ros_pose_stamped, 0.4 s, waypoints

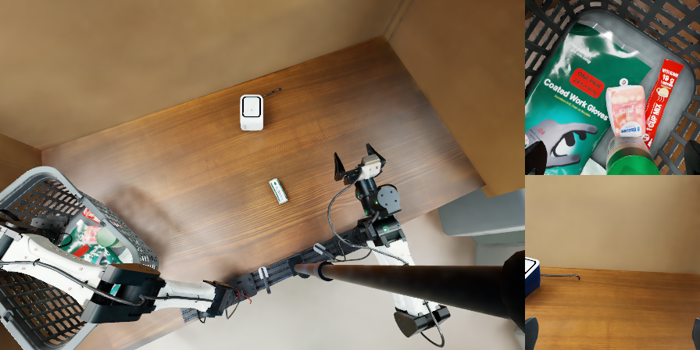R 244 -279 205, 99 -14 2, -14 -98 12, 101. L 317 606 209, 23 30 -93, 87 -49 5, 82. Camera 52 100 936, 30 -12 -95, -37 -93 0
right_pose: {position: {x: 0.2442, y: -0.2789, z: 0.2051}, orientation: {x: 0.700, y: -0.008, z: 0.708, w: 0.092}}
right_gripper: {position: 0.1010}
left_pose: {position: {x: 0.3167, y: 0.6059, z: 0.2095}, orientation: {x: -0.846, y: -0.497, z: -0.177, w: 0.075}}
left_gripper: {position: 0.0817}

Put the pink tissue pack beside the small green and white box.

left_pose: {position: {x: 0.3228, y: 0.5957, z: 0.1350}, orientation: {x: -0.843, y: -0.528, z: -0.092, w: 0.033}}
left_gripper: {position: 0.0821}
